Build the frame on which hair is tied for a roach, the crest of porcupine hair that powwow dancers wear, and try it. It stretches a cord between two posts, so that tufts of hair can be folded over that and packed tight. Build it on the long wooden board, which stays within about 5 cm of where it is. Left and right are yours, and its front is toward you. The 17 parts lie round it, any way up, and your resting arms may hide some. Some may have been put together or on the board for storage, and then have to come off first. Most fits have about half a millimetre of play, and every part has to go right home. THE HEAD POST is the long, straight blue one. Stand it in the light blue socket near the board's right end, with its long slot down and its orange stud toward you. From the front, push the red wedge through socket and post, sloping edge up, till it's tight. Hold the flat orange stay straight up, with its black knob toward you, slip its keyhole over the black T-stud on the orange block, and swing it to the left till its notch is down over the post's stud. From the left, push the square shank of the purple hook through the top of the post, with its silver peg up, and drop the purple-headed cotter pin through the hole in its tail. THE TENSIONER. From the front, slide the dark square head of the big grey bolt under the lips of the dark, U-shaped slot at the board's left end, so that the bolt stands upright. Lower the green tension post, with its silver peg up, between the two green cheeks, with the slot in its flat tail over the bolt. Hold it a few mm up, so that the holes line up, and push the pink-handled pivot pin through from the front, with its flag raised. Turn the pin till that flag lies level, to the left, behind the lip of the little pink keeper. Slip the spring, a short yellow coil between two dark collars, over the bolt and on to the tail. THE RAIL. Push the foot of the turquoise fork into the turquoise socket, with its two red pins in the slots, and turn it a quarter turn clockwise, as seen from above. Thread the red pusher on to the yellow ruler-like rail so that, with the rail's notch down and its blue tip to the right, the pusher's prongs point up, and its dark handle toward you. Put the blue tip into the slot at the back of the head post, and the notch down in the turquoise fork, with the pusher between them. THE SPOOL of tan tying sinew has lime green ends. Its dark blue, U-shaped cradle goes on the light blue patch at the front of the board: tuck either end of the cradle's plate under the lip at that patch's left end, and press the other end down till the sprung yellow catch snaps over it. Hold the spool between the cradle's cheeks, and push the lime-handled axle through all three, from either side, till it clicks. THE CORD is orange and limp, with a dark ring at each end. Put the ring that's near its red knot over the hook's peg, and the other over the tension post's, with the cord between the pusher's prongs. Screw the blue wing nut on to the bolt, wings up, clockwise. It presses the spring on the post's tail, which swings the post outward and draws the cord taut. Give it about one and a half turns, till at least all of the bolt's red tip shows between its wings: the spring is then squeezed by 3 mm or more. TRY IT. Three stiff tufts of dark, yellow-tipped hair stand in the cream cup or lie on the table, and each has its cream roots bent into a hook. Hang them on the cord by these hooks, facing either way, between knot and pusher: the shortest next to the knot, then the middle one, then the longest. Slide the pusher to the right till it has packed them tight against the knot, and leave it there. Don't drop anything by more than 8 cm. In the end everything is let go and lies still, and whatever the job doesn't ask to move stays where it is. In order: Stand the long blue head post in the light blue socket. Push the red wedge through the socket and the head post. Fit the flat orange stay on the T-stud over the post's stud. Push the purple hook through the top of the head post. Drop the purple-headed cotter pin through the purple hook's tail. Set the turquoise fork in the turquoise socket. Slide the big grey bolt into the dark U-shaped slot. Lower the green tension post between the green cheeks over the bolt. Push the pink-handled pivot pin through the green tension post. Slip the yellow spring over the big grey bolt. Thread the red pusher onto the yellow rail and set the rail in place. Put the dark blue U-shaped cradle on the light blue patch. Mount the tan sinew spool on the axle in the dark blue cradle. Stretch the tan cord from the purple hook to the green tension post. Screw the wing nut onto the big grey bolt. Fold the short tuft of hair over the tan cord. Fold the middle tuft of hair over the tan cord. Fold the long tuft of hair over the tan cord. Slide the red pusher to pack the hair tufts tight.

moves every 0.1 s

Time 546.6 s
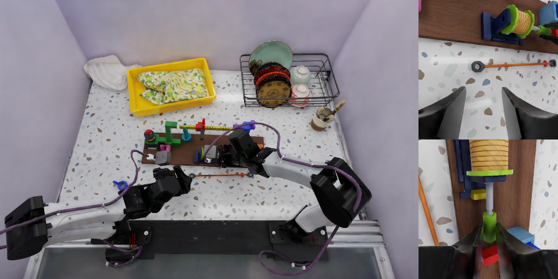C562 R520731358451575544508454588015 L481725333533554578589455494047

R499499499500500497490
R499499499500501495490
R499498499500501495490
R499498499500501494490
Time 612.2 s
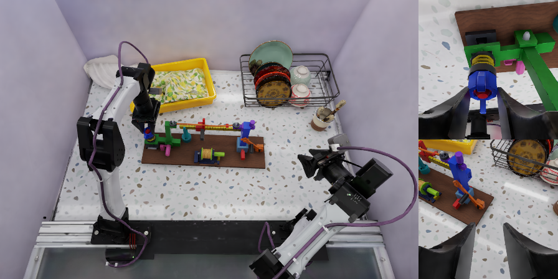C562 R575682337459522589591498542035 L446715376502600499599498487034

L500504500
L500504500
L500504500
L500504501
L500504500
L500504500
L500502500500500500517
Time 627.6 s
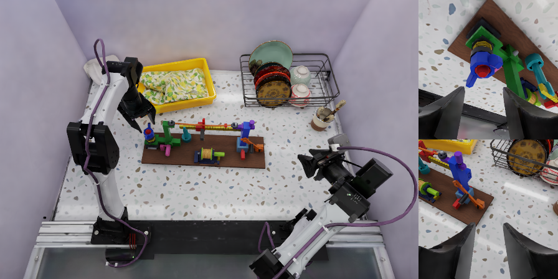C562 R575682337459522589591498542036 L446707376501600500577499564050

L498500497
L499500497
L499500497
L499500497
L499500497
L499500497
L501509501500499501500
L502516504502498501500
L502518506502497501500
L501517505503498501500
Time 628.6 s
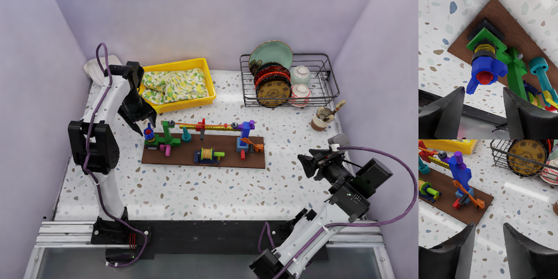C562 R575682337459522589591498542036 L446711375500600497575501566050

L501512505503499500500
L500512502
L500508501502500501500
L500507501502501501500
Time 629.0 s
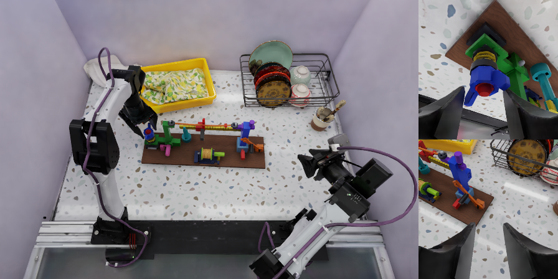C562 R575682337459522589591498542036 L446715375500600496575502566050

L500503502
L500501502502501501472
L500499503503501501472
L500498502503501501479
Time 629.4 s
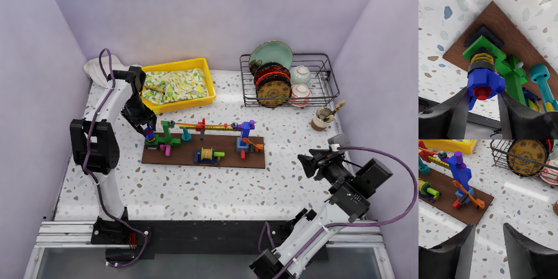C562 R575682337459522589591498542036 L446716375501600497575501566036

L498498500501501501487
L498498500501501501487
L498498500501501501487
L498499502
L498500504
L499500504501514501490
L499500503501527501490
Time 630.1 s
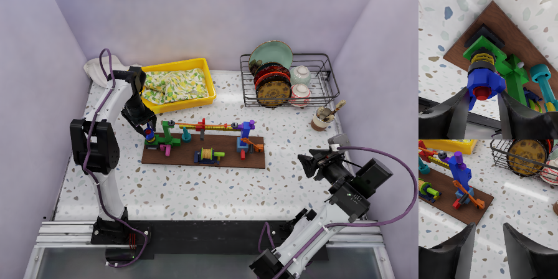C562 R575682337459522589591498542036 L446716375501600497577501563036

L498500504502539501490
L499500505501546500490
L499500505500549500490
L499500505500550500490
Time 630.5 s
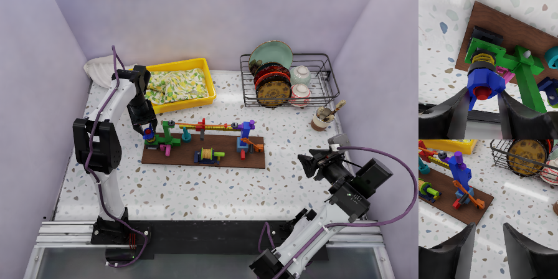C562 R575682337459522589591498542036 L446716375500600499596500529036

L498500504499551500490
L498500504499551500490
L498500505499542500490
L498500504499532500490
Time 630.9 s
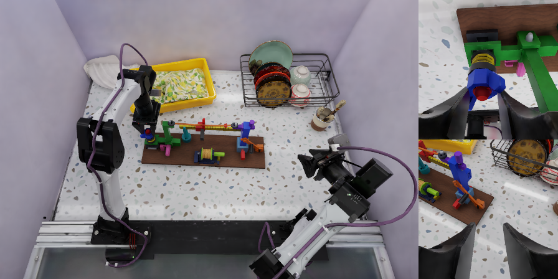C562 R575682337459522589591498542036 L445716375500600500599500487036

L498500502499520500490
L498500501499512500490
L498499501499507500514
L498500501499504500512
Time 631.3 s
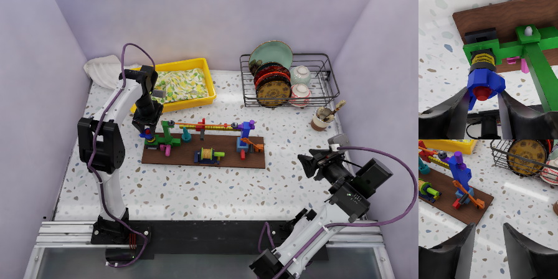C562 R575682337459522589591498542036 L445716375499600500597500476041

L499500501499503500511
hold
hold
hold
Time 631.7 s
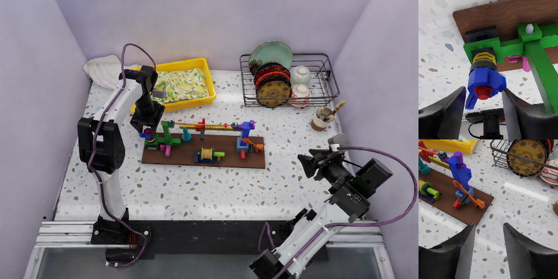C562 R575682337459522589591498542036 L445716374499600499597501475047

hold
L501500503
L501500503
L501501502
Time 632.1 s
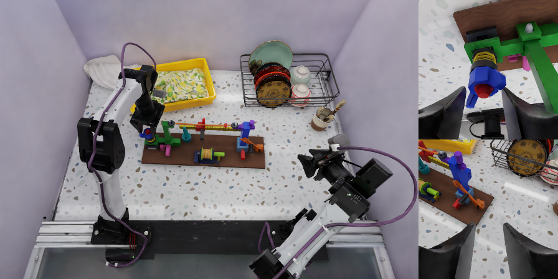C562 R575682337459522589591498542036 L445716375499600499596501474047

L501502501
L501502500
hold
hold
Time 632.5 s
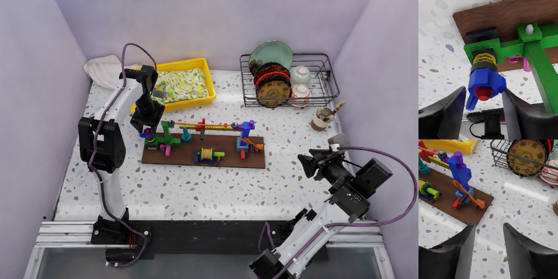C562 R575682337459522589591498542036 L445716375499600499596501474047

L501483496498500500500
L501466491496500500500
L501468495498500500500
L500479495499500500500
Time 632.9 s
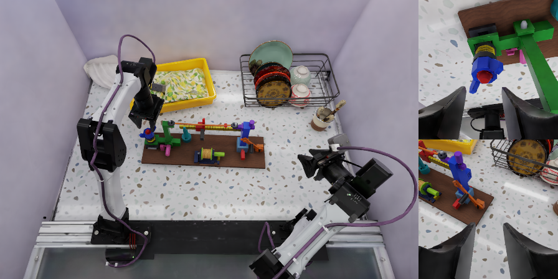C562 R575682337459522589591498542036 L445708376499600501596501474047

L500494493
L500498495
L501498498
L501498499500483500500
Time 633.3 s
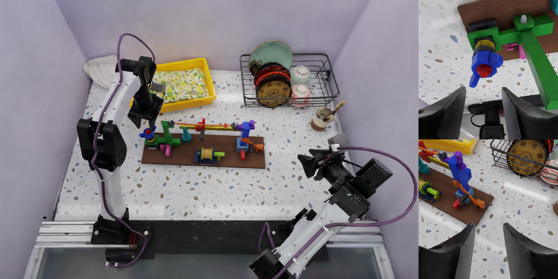C562 R575682337459522589591498542036 L445707375499600499596501474047

L501499498500465500500
L501500498500450500500
L501500498500441500500
L499500499500436500500
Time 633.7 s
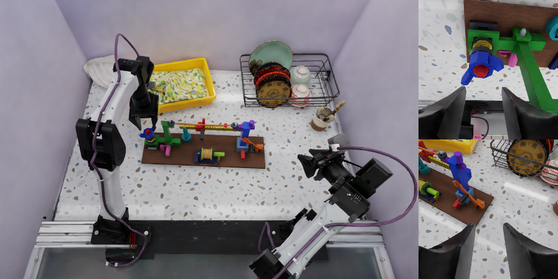C562 R575682337459522589591498542036 L446707376499600499599501512047

L499500498500434500500
L501500496500433499500
L501497497502433500500
L501492498504432500500
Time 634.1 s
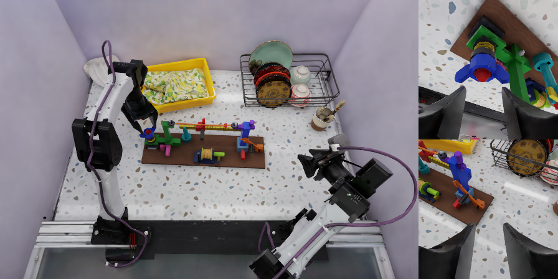C562 R575682337459522589591498542036 L447709375499600495576504565047

L501490500505432500500
L501491501504445500500
L500494501503458499500
L497496502503473499500
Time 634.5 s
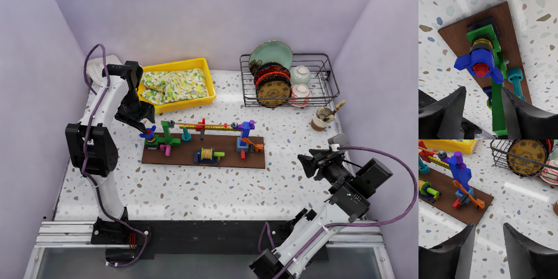C562 R575682337459522589591498542036 L447708376499600497539503592047

L494497499502482499500
L493496498502489499500
L495494497502492499500
L497494496502495499500
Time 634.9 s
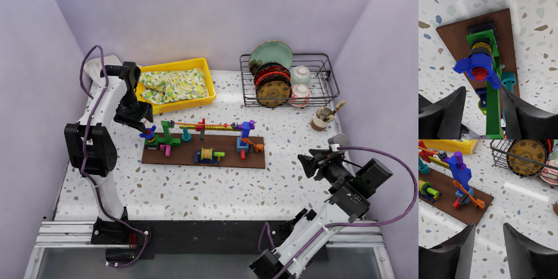C562 R575682337459522589591498542036 L446709377499600497530503595047

L498494495502496499500
L498494495502496499500
L498494495502496500500
L498494496502496500500
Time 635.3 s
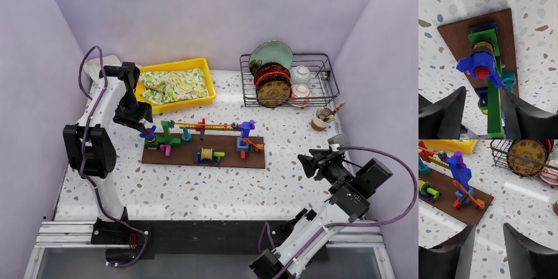C562 R575682337459522589591498542036 L446708376500600498528502596047

L499496498
hold
L500503500
L500504500
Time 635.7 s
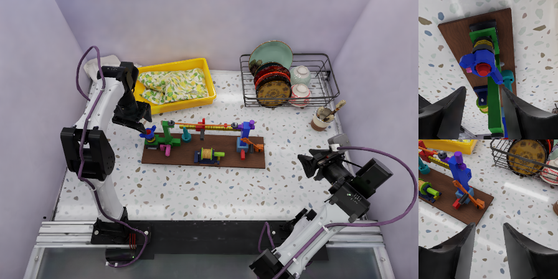C562 R575682337459522589591498542036 L446706375500600499526501597047

L500503500
L500502500
hold
hold
L500507504501493499500
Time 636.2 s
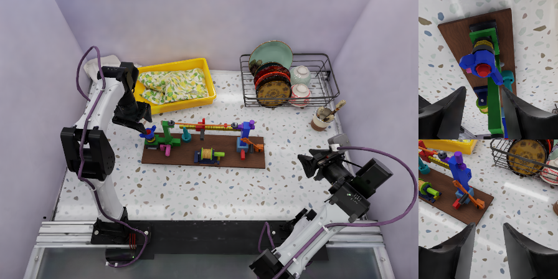C562 R575682337459522589591498542036 L446707376500600499526501597047

L500512507502486498500
L500517506502485498500
L500516505503487499500
L501507505504491499500
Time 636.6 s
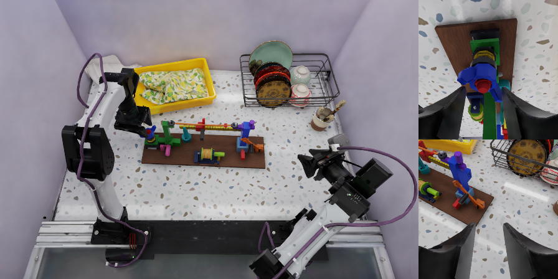C562 R575682337459522589591498542036 L445714376500600497514503599047

L501503504504495500500
L500501502503498500500
L500503499
L500504497
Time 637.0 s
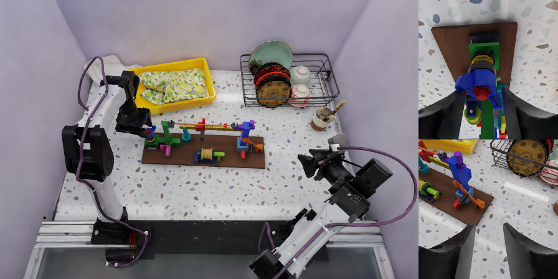C562 R575682337459522589591498542036 L445716376500600498511502599047

L500502498
L500498500502500500475
L501495501502500500475
L501494501502500500481
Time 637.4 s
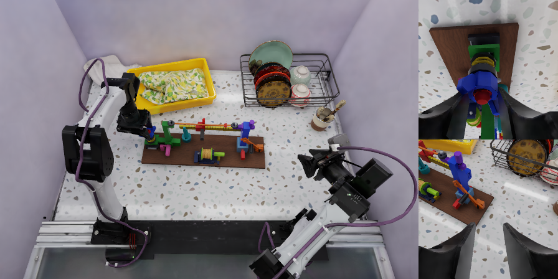C562 R575682337459522589591498542036 L446717376501600498511502599036

L499494499501501500487
L499495499501501500487
L499495499501501500487
L500496500
L500497502
L500497502501516500490
L500497502501532500490
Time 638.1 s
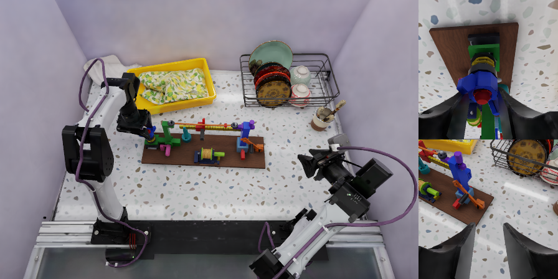C562 R575682337459522589591498542036 L446717376501600499515501599036

L500497502501547501490
L500497502500555501490
L500496502500561501490
L500496502500564501490
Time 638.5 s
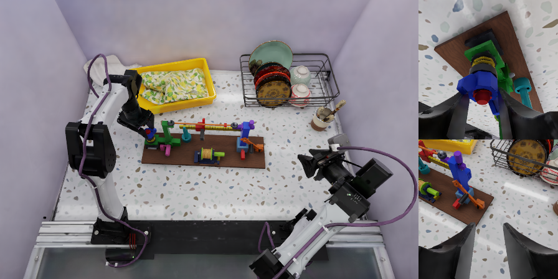C562 R575682337459522589591498542036 L446717375501600499555501584036

L499496502501564501490
L499496502501565500490
L498496501500565500490
L498496501500565500490
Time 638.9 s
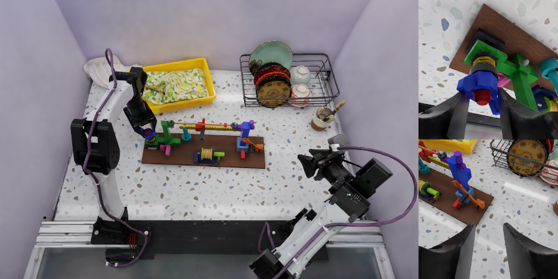C562 R575682337459522589591498542036 L445718375501600500590500544036

L498495501500566501490
L498495501500565501490
L497495501499555501490
L496495501499542501490
